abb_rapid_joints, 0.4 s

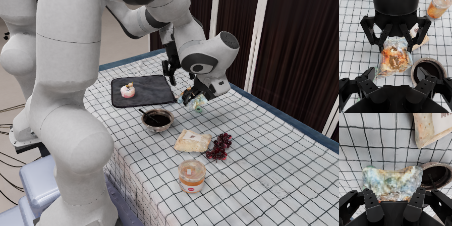R joints 11 15 6 -130 44 143 22, 504 -32 116, -3 45 -89, -100 -6 0, 59. L joints -23 6 6 -133 -43 140 59, 501 32 174, 2 -46 -89, -100 -5 1, 85. Camera -56 -743 701, 43 69 -58, 84 -54 0
T_ROB_R: MoveAbsJ [10.9,14.7,6.1,-130.4,44.2,143.2,21.9], vmax, fine, tool0;
T_ROB_R: g_MoveTo 59.0;
T_ROB_L: MoveAbsJ [-22.7,6.3,6.2,-132.8,-43.3,139.9,58.6], vmax, fine, tool0;
T_ROB_L: g_MoveTo 84.9;

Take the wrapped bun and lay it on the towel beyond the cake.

T_ROB_R: MoveAbsJ [10.9,15.0,6.0,-130.1,44.1,143.2,21.9], vmax, fine, tool0;
T_ROB_L: MoveAbsJ [-23.2,11.9,3.9,-131.8,-48.2,144.5,61.9], vmax, fine, tool0;
T_ROB_L: g_MoveTo 85.0;
